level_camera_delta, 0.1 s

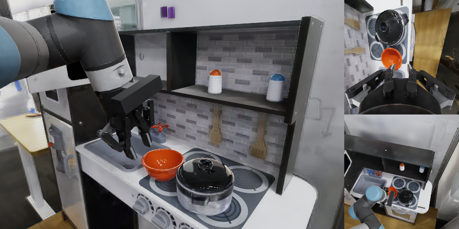R -74 215 424, 22 95 23, -62 32 -72, 38. Camera 331, 0 32 95, 100 0 0

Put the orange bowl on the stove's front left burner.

R499491499500500499501
